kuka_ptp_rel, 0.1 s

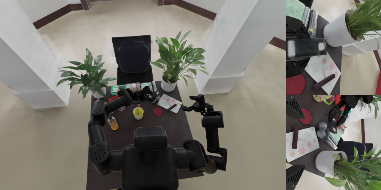R joints 7 -35 -26 -126 -12 57 59, 478 -332 217, 63 52 -58, 63 -77 0, 108. L joints -77 23 -95 -72 58 22 -13, 597 -87 126, 40 -64 -66, -91 -38 -18, 52. Camera -106 32 1323, 51 -2 -86, -4 -100 0

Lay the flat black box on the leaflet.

L: PTP_REL {A1 2.19, A2 -4.06, A3 0.39, A4 1.97, A5 1.96, A6 -0.59, A7 3.95}
L: GRIP(38.3)
